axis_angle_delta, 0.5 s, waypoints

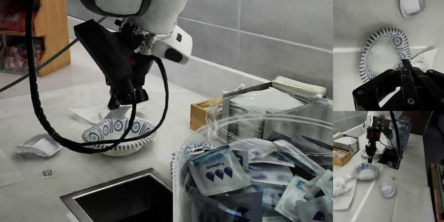R 563 189 105, -10 51 -85, -14 84 52, 1. Camera 228 -569 406, 48 80 -36, 86 -52 0

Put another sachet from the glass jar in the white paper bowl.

position: 0.5 0.9 -1.6; rotation: 0.89 -0.42 -0.17 0.7; gripper: 0.0
